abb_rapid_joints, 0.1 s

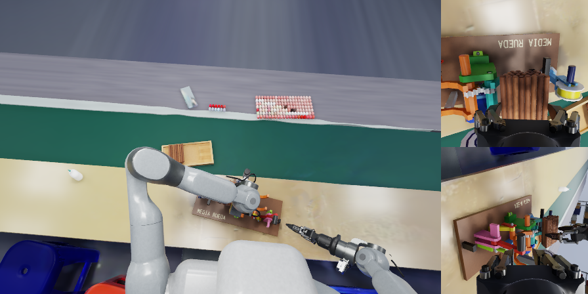R joints -11 -30 -65 124 -61 32 34, 253 -248 191, 40 78 -49, 8 50 86, 34. L joints -54 -81 91 -114 5 -1 73, 386 23 167, 30 22 -93, 16 95 27, 80. Camera 69 37 1256, 44 2 -90, 8 -100 1
T_ROB_R: MoveAbsJ [-11.3,-30.3,-65.5,123.8,-60.8,31.8,34.5], vmax, fine, tool0;
T_ROB_R: g_MoveTo 33.9;
T_ROB_L: MoveAbsJ [-53.6,-81.5,90.5,-113.6,5.2,-1.2,73.5], vmax, fine, tool0;
T_ROB_L: g_MoveTo 79.8;

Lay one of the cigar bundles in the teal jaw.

T_ROB_R: g_MoveTo 34.6;
T_ROB_L: MoveAbsJ [-52.7,-81.9,91.2,-113.1,5.7,-0.9,73.1], vmax, fine, tool0;
T_ROB_L: g_MoveTo 38.8;
